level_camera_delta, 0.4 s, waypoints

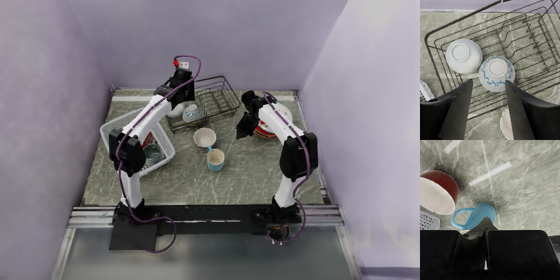R 146 831 513, -17 97 15, 82 22 -52, 0. L -109 724 676, 1 58 81, 100 -2 1, 51. Camera 969, 1 86 51, 100 -1 0

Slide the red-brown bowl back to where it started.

R418529499500500501500 L395443378505501501499
